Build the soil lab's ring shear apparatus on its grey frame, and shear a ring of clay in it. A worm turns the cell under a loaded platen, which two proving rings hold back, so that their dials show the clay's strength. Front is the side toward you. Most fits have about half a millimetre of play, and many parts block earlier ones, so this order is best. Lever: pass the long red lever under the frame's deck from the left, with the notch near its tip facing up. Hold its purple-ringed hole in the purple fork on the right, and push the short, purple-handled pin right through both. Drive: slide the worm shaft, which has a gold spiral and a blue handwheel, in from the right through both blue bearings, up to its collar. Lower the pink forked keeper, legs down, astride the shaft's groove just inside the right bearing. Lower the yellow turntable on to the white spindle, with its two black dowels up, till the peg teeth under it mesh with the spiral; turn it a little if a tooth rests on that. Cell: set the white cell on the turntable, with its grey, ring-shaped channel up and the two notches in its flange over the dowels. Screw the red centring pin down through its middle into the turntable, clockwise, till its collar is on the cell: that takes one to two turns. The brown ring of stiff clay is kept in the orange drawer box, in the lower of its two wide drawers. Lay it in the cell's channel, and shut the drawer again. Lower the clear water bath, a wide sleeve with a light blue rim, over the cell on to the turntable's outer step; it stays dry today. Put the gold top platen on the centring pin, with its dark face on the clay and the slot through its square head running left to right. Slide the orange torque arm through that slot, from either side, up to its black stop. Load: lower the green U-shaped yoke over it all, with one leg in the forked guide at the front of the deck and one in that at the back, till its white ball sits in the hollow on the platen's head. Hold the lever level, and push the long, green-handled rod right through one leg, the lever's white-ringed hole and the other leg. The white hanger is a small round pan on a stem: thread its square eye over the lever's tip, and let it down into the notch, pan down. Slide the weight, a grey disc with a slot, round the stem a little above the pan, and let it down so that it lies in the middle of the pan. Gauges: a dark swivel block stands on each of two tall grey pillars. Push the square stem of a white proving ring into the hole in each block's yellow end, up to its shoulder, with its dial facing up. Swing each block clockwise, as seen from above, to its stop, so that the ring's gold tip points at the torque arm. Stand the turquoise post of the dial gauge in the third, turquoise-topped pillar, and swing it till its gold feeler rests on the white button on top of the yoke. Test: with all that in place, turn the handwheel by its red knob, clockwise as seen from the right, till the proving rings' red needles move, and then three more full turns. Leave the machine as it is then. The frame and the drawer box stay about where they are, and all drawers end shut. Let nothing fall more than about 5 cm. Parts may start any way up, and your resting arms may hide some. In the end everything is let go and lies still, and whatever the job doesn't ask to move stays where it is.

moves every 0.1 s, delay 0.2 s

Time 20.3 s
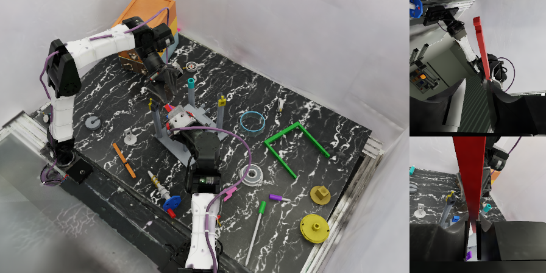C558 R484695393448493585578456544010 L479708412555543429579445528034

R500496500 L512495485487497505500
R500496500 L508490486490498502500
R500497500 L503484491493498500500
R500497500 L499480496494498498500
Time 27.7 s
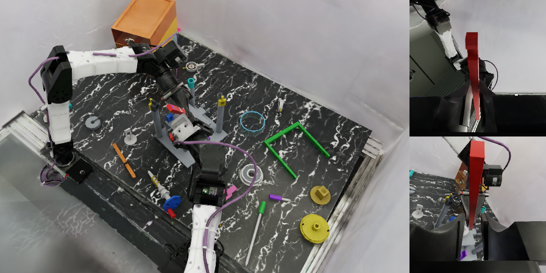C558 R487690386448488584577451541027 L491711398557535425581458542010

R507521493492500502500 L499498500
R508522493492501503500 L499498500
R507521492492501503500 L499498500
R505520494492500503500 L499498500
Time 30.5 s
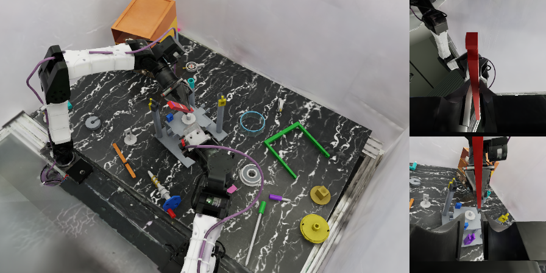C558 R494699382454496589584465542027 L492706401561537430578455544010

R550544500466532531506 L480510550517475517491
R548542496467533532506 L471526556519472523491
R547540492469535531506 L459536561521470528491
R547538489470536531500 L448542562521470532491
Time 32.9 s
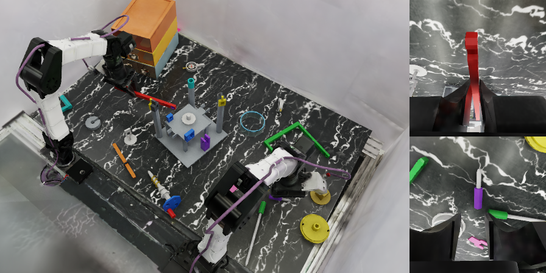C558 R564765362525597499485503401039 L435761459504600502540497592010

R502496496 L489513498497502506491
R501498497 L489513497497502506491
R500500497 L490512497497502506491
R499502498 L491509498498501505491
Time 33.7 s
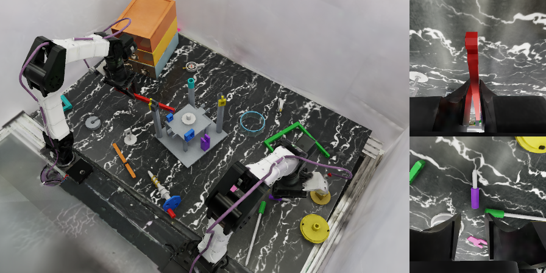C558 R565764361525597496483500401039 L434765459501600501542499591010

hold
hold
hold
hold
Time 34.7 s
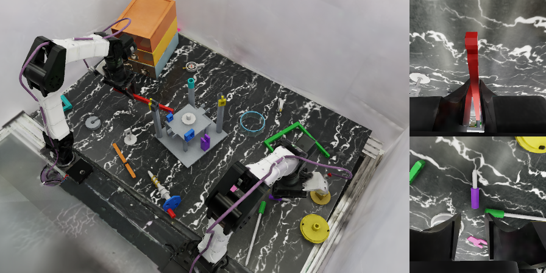C558 R565764361525597496483500401040 L433765459499600500543500591010

R497530503504496511500
R496524507505495507500
R496520508505495503500
R495519505503496503500
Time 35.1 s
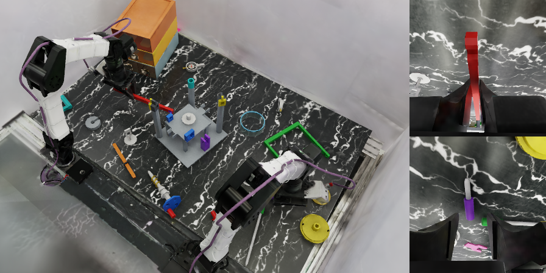C558 R566772359515599494481497402047 L433765459499600500543500591010

R495517503502497503500
R495512503502497502500
R494507502502497502500
R494504502502497502500
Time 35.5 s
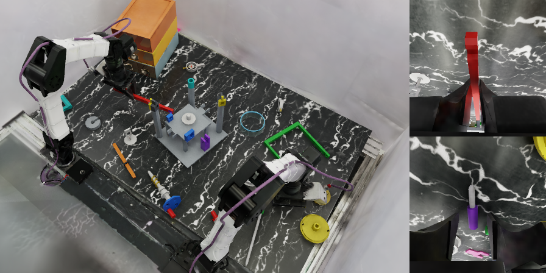C558 R566777360515599496482499402047 L433765459499600500543500591010

R494503501502497502500
R494503501502497502500
R494503502502497502500
R494503501502497502460
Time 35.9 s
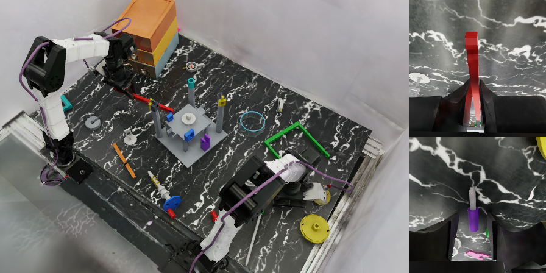C558 R566778360515599497482499402047 L433765459499600500543500591010

R494503501501498502460
R494503501500498502464
R495500501500499502487
R495500501500499502487
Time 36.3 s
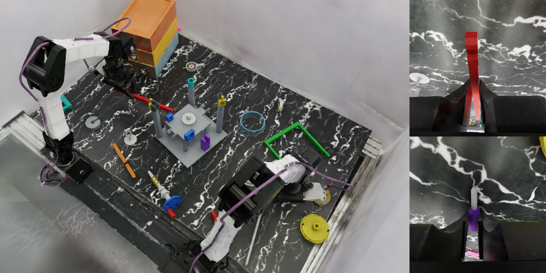C558 R566778361514599498484500401015 L433765459499600501543500591010

R495500501500499502487
R495491501
R495482501
R495476500
R497470501
R501471503
R504473505502499497490
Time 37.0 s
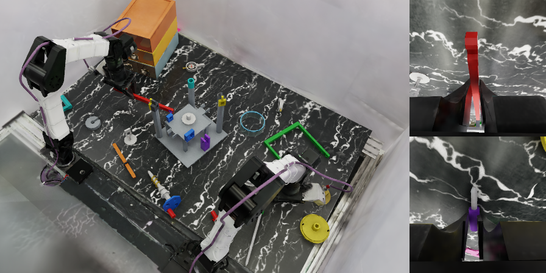C558 R564777360512599497484499401015 L433765459499600500543500591010

R504477505503499497490
R504479504502499497490
R504480504502500497490
R504481505502500497490
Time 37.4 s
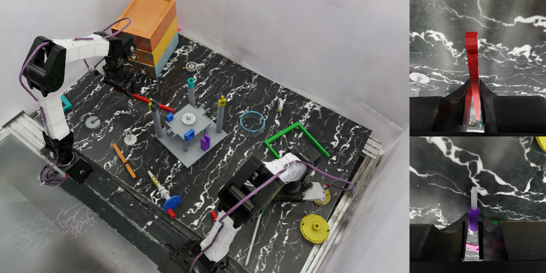C558 R564775360511599497484498401015 L433765459499600500543500591010

R505482505502500497490
R504488504502500497490
R502495501
hold
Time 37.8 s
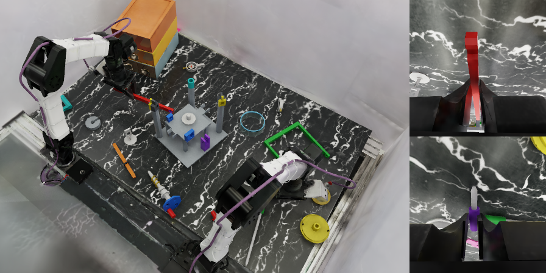C558 R565771361513599499484501401015 L433765459499600500543500591010

R499503498
R499503498
R499503499
R500503499
R500503499
R500503498
R499503498
R499503498
R499503498
R488498501501497500490 L507499495
R477492504503493499490 L514499491500501500491
R457487510508488498490 L526499489500506500491
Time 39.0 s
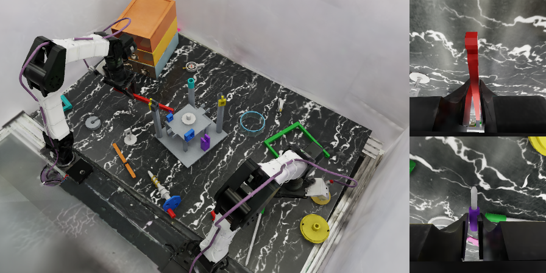C558 R565770361513599499484501401015 L433765459499600500543500591010

R444478519514483496490 L537499487500511500491
R434480528521479497490 L544500486500514500491
R430485533525477500490 L544503485499515501491
R428494538527476504490 L541503483498515502491
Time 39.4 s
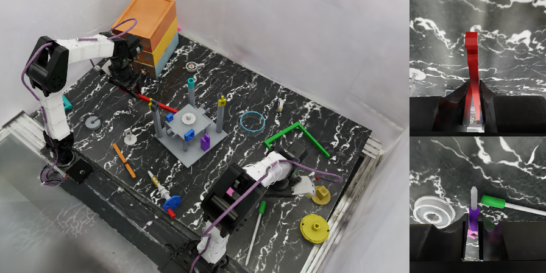C558 R551767361514599504496505400015 L441764458501600502548498588010

R426497541528475507490 L541502483498516502491
R425495545530474509490 L540502483498517502491
R424491548531474510490 L539502482498518502491
R424486551532473511490 L532502479498515503491
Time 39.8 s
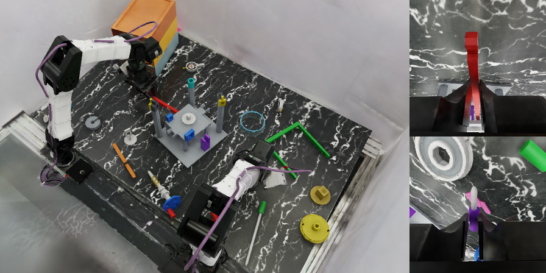C558 R529766367507596526520524405015 L455764455502600503560497580010

R424483553532473511490 L526502477498512503491
R430482554531476511490 L517502477498508503491
R436482555531479510490 L511502479498505503491
R450484552527485508490 L506503484498503503491
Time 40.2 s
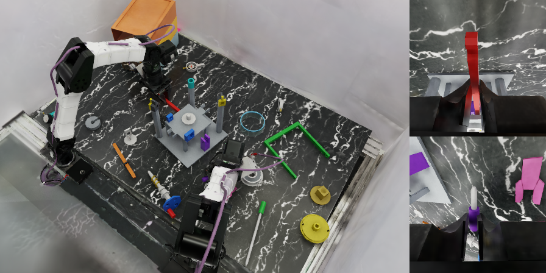C558 R506766377489588546541546422015 L467764452502600503570497572010

R461488548523489507490 L503503487498502503491
R477490541518493506490 L503503489
R489490537515495505490 L503503489
R499490532511497504490 L503502490
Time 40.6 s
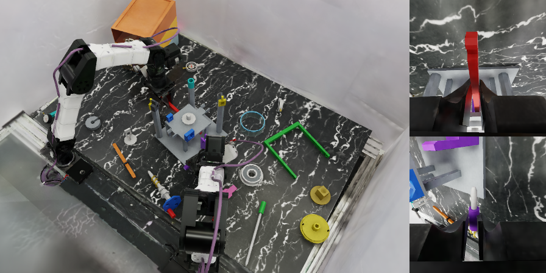C558 R491765389477577560550562440015 L469764449501600502572498569010

R504488530510497504490 L502502491
R503485528509497503490 L501502492
R505482527510498503490 L500503492
R503483524510497502490 L500503493
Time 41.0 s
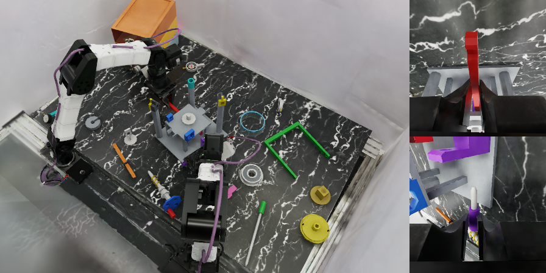C558 R490767393474574561549565442015 L469764448501600502573498569010

R503484521509497502490 L500503493
R502486519508497501490 L500503495
R501485519508497501490 L499501498
R500486517508497501490
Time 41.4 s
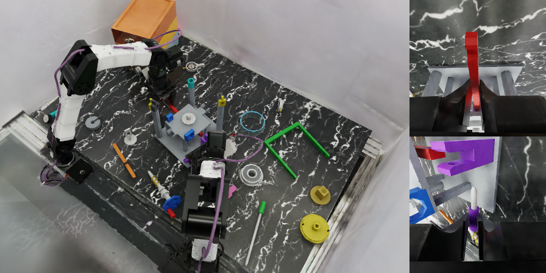C558 R492766395474573563548566443015 L470764446500600501573499569010

R500487516508497501490
R500488515507497501490
R500488515507497501490
R500488515507497501490
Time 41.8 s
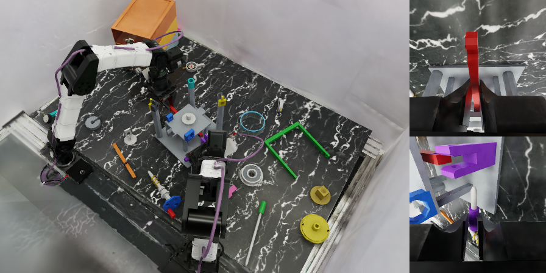C558 R492766396474573563548567443015 L470765446499600500573500569010

R500490511506498501490
R499494506504498501490
R499498502
hold
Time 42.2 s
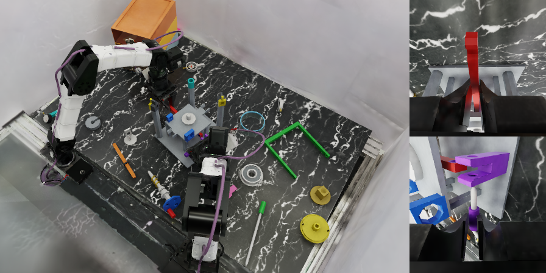C558 R492763400471569567549570448015 L470765446499600500573500569010

hold
hold
hold
hold
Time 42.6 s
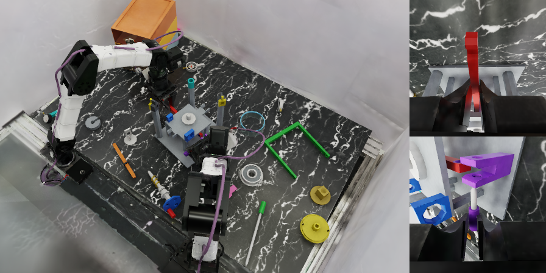C558 R492762400470568567549571450015 L470765446499600500573500569010

L501500499
L502500499501500499491
L502500498
L503500497
L503500496
L504500496
L504500495
L504500495
L506500494
L507500493
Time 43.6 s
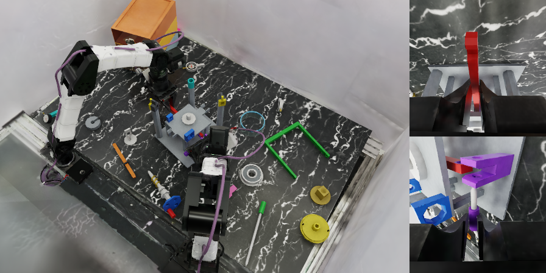C558 R492762400470568567549571450015 L470765445499600500573500569010

L506500494
L505500496
L504500498
L504500498
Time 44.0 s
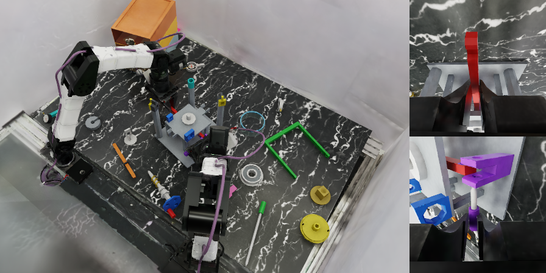C558 R492762400470568567549571450015 L471765444499600500572500569010

L503500498
L503500499
L502500499
hold
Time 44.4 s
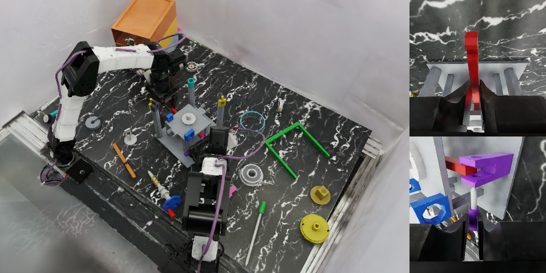C558 R492763400470568567549571450015 L471765443499600500572500569010

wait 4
L502501498
L504500496
L505500495
L505500494499499501491
L505501493
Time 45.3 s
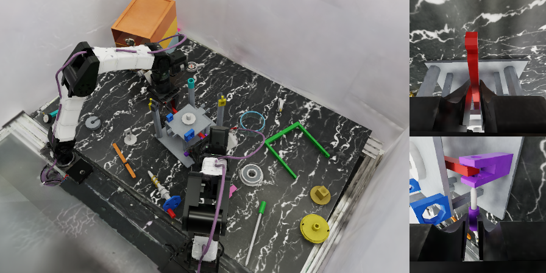C558 R492763400470568567549571449015 L473765443500600501573499569010

L505500494
L505501496
L503501498
L501502499
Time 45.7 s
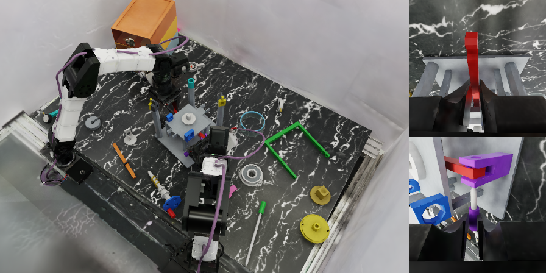C558 R492763400470568567549571449015 L474764441501600501573499569010

L500502500
L500502500
L500502500
L500502500
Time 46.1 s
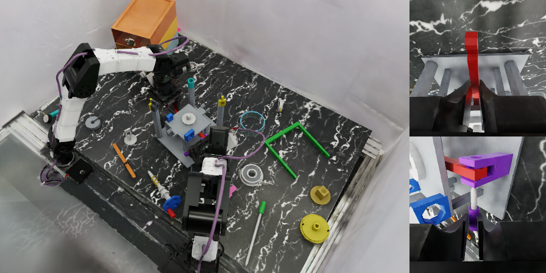C558 R492763400470568567549571449015 L475764441501600502573498569010

hold
hold
hold
hold
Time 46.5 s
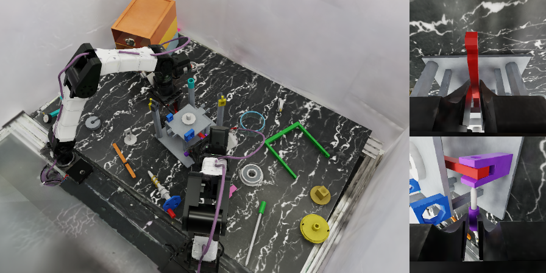C558 R492763400470568567549571449015 L475765441499600501572500569010

R501500500
R503501500498500500490
R503501500
R503501501
hold
R499502498
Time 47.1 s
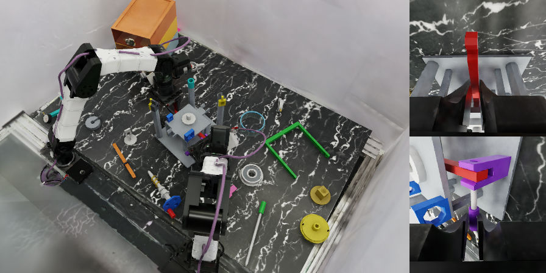C558 R493762401471569567548571448015 L474765440499600500572501569010

R499501498
hold
hold
hold
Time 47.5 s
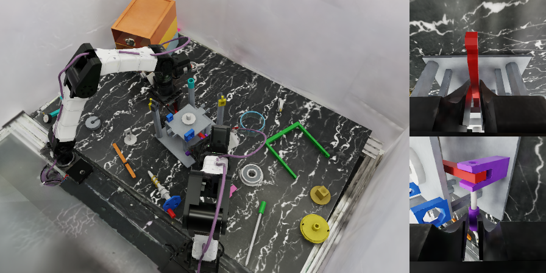C558 R493763400471569566548570448015 L474765440499600500572501569010

hold
hold
R499499501 L499500501
R500499502501499500490
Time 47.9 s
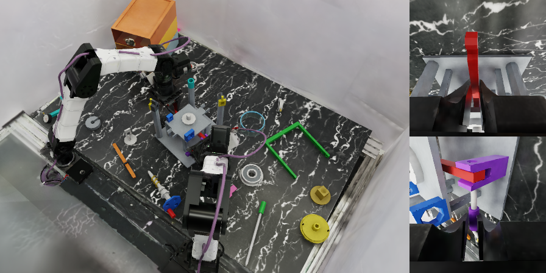C558 R493763400471570566549570448015 L474765440499600500572501569010

R500499502
R501500502 L499500501
hold
R501500502
R502499503
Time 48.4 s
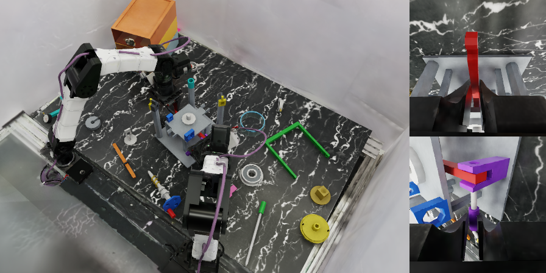C558 R493763401471569566550570448015 L474765440499600500572501569010

R503499504
R502499503
hold
hold
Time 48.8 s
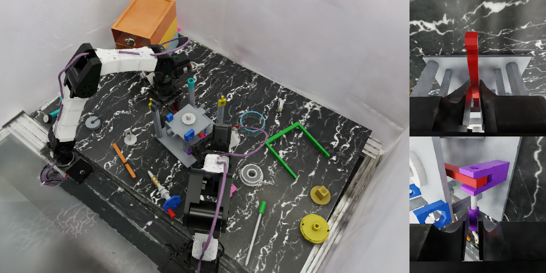C558 R494763402471569566550570448015 L474765440499600500572501569010

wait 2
R500500501 L499500500
L498501501
R501500502 L499501501
R502500503 L499501500
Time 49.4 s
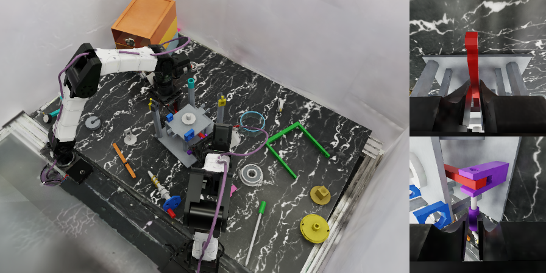C558 R494763402471569566549570448015 L474765440499600500572501569010

R503500504
R503500504
R504500505
R505500506
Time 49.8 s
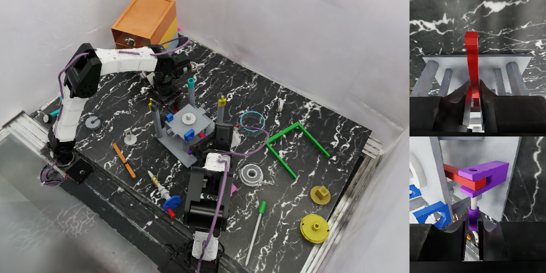C558 R494763402469569565549570448015 L474765440499600500572501569010

R506500507
R507500508
R508500510502501498490
R509501511502502497490
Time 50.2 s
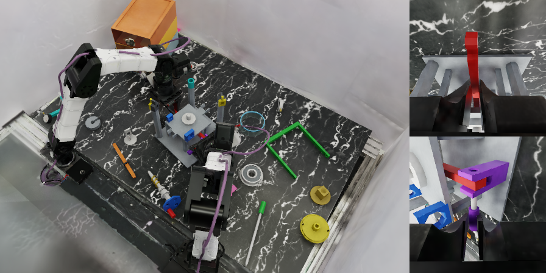C558 R494763402468570564549570448015 L475765440499600500572501569010

R510501512503502497490
R510500513503502496490
R511501514504503496490
R512500515504503495490
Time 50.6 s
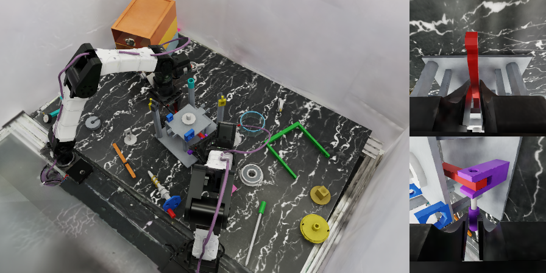C558 R494762402465570563548571448015 L475765440499600500572501569010

R513500515504504495490
R515500516505504495490
R516500517505504495490
R515500515504503495490
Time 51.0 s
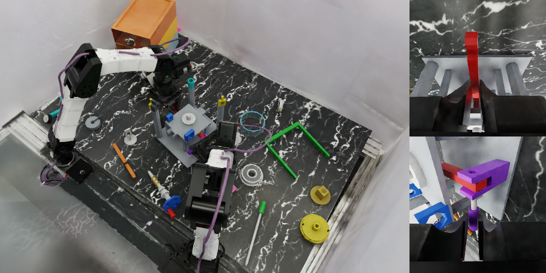C558 R495763402465570562548571448015 L475765440499600500572501569010

R512499514504503495490
R512500514504503495490
R512500513504504494490
R512499513505504494490
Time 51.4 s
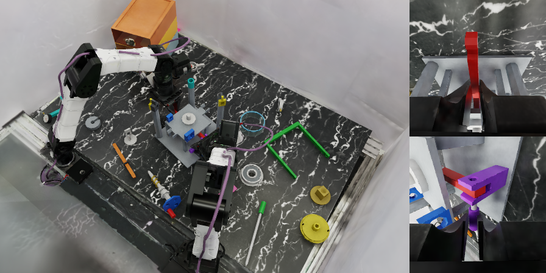C558 R496763403464570562547571448015 L474765441499600500572501569010

R512499513505504494490
R512499513505504494490
R512499513504504494490
R511499513504504495490
R511499513504504495490
R510499511504504495490
R503499502
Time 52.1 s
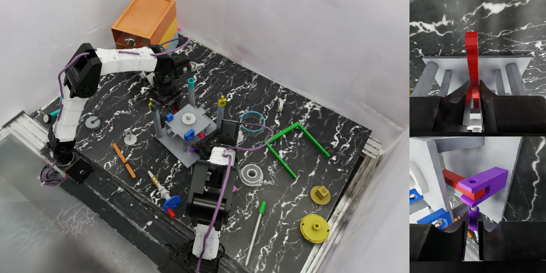C558 R497763405466570563548571448015 L474765441499600500572501569010

R501498501
R501498501
R500498501
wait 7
R501499502
R502499502
R502498502
R502499502
R502498502
R502499502
R502499502
R502498502
R502498502
R502499502
R502499502
R502499502
R502499502
R502499502
R502499502
R502499502 L500505500498499497491
R502499502 L500510499496498494491
R502499502 L501517497492498491491
R502499502 L504522497489499489491
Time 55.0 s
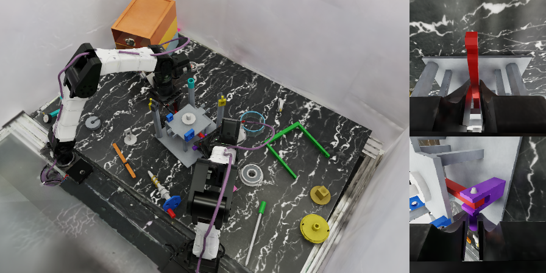C558 R499763406469569565549570448015 L474766441500600500572500569010

R502499502 L505523497488500489491
R502499502 L507523497488501488491
R502499502 L506518498491501491515
R501499502 L505513499493501494515
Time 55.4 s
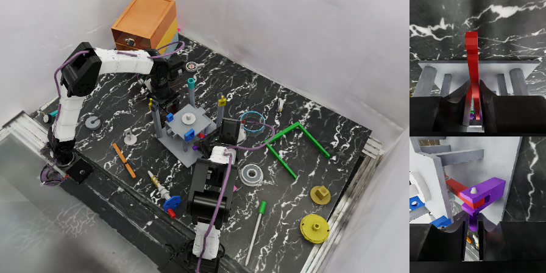C558 R499763406469569565549570448015 L474770439508599492570500571010

L504510500496501497514
L503509499497502498500
L502510499497502499500
L501510499497501500500
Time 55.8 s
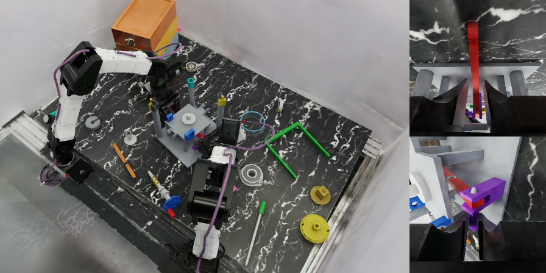C558 R499763406469569565549570449015 L475772439514598488570499572024

R501499501 L500510499497501500500
L498500501
L496487502
L495477503
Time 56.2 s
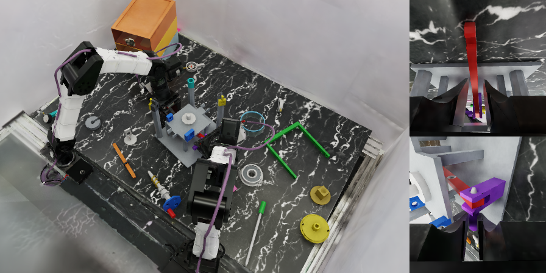C558 R499763406469569565549570449015 L475773439515598486571499571024

L496470504
L497473502
L498477501
L498481499
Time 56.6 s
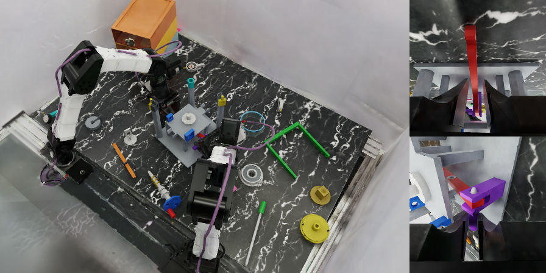C558 R499763406469569565549570449015 L474771440514598485571500571024

L500482500
L501481501
L501481501
L502482501
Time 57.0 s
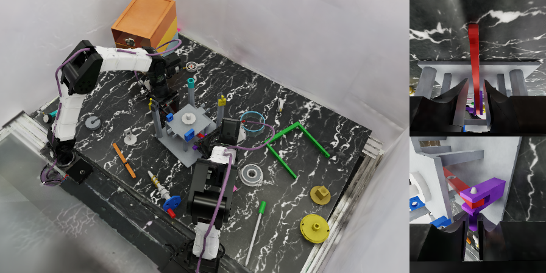C558 R499763406469569565549570449015 L474770440513598484571502570024

L501486501
L500494501
hold
L499505500
